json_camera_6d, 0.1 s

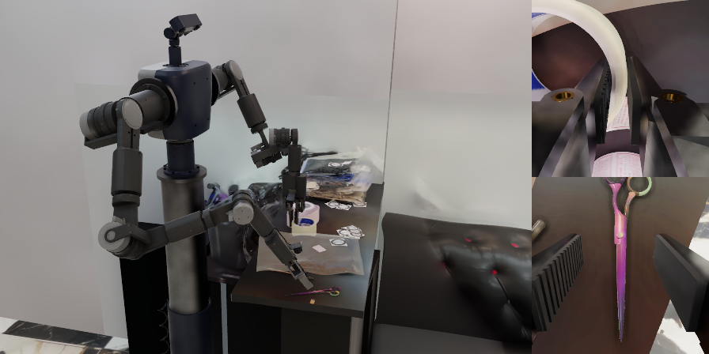R 120 310 1618, 56 74 38, 18 34 -92, 48. L 104 170 2018, 1 94 34, -94 -11 32, 10. Camera 892, 0 -94 -34
{"right": {"position": [0.120, 0.310, 1.618], "rotation": [0.810, -0.584, -0.057, 0.180, 0.339, -0.924], "gripper": 0.048}, "left": {"position": [0.104, 0.170, 2.018], "rotation": [-0.343, 0.322, -0.882, -0.939, -0.112, 0.325], "gripper": 0.010}}

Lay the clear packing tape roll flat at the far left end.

{"right": {"position": [0.120, 0.310, 1.618], "rotation": [0.809, -0.585, -0.058, 0.178, 0.339, -0.924], "gripper": 0.051}, "left": {"position": [0.104, 0.157, 2.012], "rotation": [-0.342, 0.322, -0.883, -0.940, -0.112, 0.323], "gripper": 0.004}}
